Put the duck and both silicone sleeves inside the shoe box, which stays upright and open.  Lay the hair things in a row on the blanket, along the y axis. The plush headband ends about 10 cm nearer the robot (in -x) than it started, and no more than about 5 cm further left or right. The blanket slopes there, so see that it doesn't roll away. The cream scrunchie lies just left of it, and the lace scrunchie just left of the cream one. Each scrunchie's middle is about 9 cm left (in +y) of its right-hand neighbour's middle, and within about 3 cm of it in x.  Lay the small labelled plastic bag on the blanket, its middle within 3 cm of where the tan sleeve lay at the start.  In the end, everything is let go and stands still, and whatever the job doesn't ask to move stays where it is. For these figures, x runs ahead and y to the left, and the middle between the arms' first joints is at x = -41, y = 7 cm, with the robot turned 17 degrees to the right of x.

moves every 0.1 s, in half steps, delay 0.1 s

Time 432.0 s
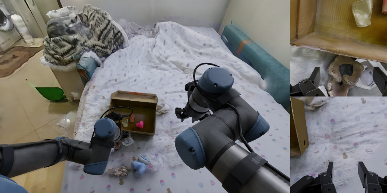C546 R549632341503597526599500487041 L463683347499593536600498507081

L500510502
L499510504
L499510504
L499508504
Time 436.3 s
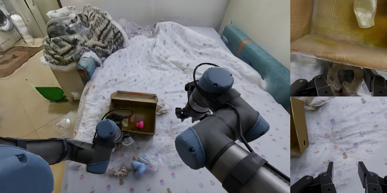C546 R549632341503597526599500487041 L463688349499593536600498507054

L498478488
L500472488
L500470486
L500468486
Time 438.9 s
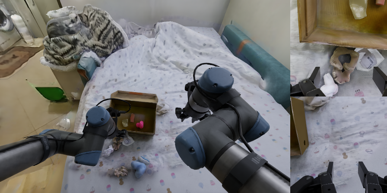C546 R549632341503597526599500487041 L461676343503597525600497499081

L503522504506490501500
L500520502504490499500
L500520502504492499500
L501520504506490499500
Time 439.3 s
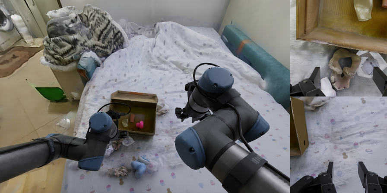C546 R549632341503597526599500487041 L461680343501596529600497506081

L501518504504494501500
L501518504
L501518504
L501514504
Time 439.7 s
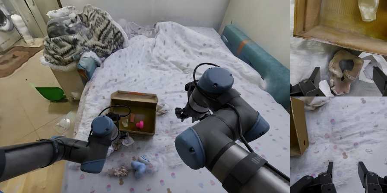C546 R549632341503597526599500487041 L461683344500595530600497509081

L501508504
L500508502
L500510502
L501510504
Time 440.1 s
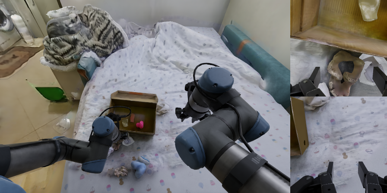C546 R549632341503597526599500487041 L462685345500595531600497509081

L500508502
L500508502
L501506504
L499508504
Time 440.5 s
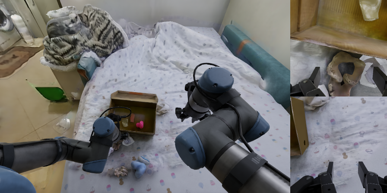C546 R549632341503597526599500487041 L462686345500595531600497509081

L498506502
L498504502
L500504500
L500504500
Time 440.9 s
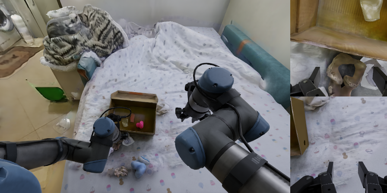C546 R549632341503597526599500487041 L461687346500595531600497509081

L500506502
L500506502
L500506502
L500504502
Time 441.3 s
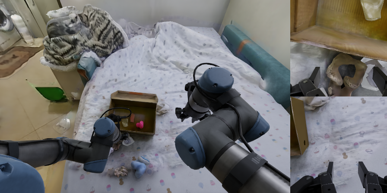C546 R549632341503597526599500487041 L462688346500595531600497509081

L500504502
L500504502
L500504502
L500504502
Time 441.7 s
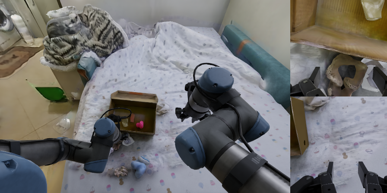C546 R549632341503597526599500487041 L462689346500595531600497509081

hold
hold
hold
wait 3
L500500500500500500478
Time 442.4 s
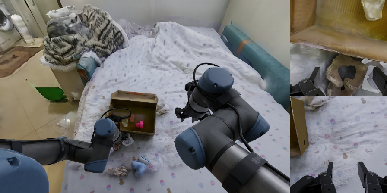C546 R549632341503597526599500487041 L462689346500595531600497509081

L500500500500500500478
L500500500500500500480
L500500500500500500495
hold
